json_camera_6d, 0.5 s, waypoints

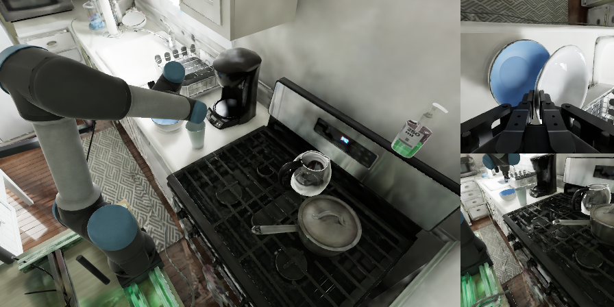R -279 -237 1167, -30 16 94, -41 -91 3, 6. Camera 886, 0 -67 -74
{"arm": {"position": [-0.279, -0.237, 1.167], "rotation": [-0.859, 0.382, -0.342, -0.415, -0.909, 0.027], "gripper": 0.006}}

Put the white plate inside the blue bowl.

{"arm": {"position": [-0.279, -0.172, 1.237], "rotation": [-0.859, 0.381, -0.343, -0.462, -0.865, 0.195], "gripper": 0.000}}
